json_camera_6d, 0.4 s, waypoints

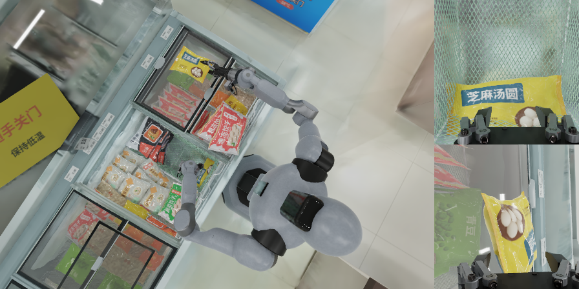R -80 -463 1257, -81 -40 43, -31 -32 -89, 77. L -117 191 1520, 15 16 98, 47 -88 7, 63. Camera 1627, 2 -10 -99
{"right": {"position": [-0.080, -0.463, 1.257], "rotation": [-0.493, 0.859, -0.140, -0.310, -0.323, -0.894], "gripper": 0.077}, "left": {"position": [-0.117, 0.191, 1.520], "rotation": [-0.868, -0.453, 0.203, 0.474, -0.878, 0.069], "gripper": 0.063}}

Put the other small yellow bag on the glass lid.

{"right": {"position": [-0.021, -0.433, 1.255], "rotation": [-0.494, 0.858, -0.136, -0.316, -0.324, -0.892], "gripper": 0.078}, "left": {"position": [-0.110, 0.200, 1.559], "rotation": [-0.869, -0.451, 0.204, 0.473, -0.878, 0.072], "gripper": 0.064}}
